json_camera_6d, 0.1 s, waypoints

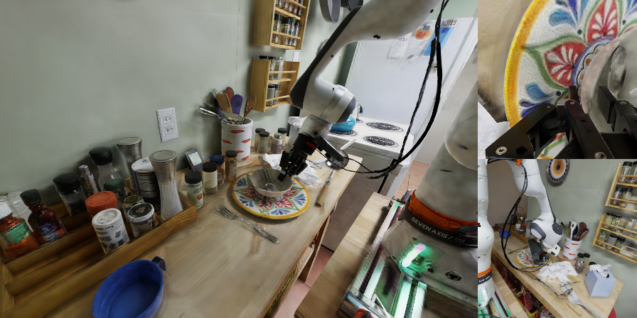R 160 69 671, -50 86 15, -71 -30 -64, 27. Camera 408, 4 -89 -46
{"arm": {"position": [0.160, 0.069, 0.671], "rotation": [0.501, 0.420, -0.756, -0.708, -0.303, -0.638], "gripper": 0.027}}

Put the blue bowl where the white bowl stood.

{"arm": {"position": [0.185, 0.027, 0.660], "rotation": [0.500, 0.417, -0.759, -0.710, -0.306, -0.635], "gripper": 0.032}}
